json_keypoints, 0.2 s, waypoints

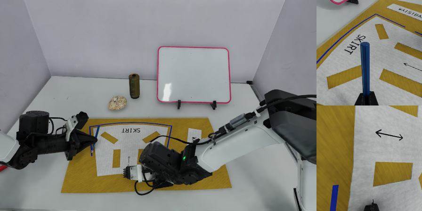R 204 -5 16, 57 33 -75, 78 6 62, 0. L 283 199 72, 44 -81 -40, -87 -49 2, 6. Camera -178 16 620, 76 -6 -65, -5 -100 4
{"right": {"points": [136.4, -44.7, 106.8, 196.6, -5.8, 10.0, 212.2, -4.5, 22.3]}, "left": {"points": [230.0, 296.1, 119.9, 271.7, 193.2, 72.6, 294.2, 205.7, 72.2]}}

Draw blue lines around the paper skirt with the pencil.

{"right": {"points": [134.0, -47.4, 102.6, 192.6, -10.2, 4.3, 208.5, -8.5, 16.4]}, "left": {"points": [187.3, 293.4, 110.6, 225.0, 192.7, 56.4, 242.6, 202.1, 55.0]}}
